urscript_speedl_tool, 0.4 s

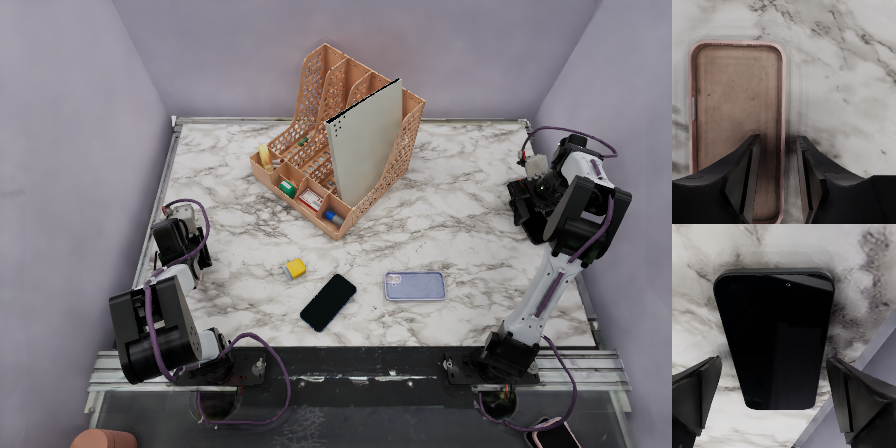R 545 938 570, -5 98 18, 96 -1 28, 85. L -353 935 445, -19 70 68, 97 1 26, 29. Camera 958, 1 87 50, 100 -1 0

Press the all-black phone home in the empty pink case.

speedl(in_tool([0.000, 0.002, 0.001, 0.00, 0.00, 0.00]), a=5) # right
rq_move(0) # right
speedl(in_tool([0.000, -0.001, 0.000, -0.01, -0.01, -0.01]), a=5) # left
rq_move(171) # left
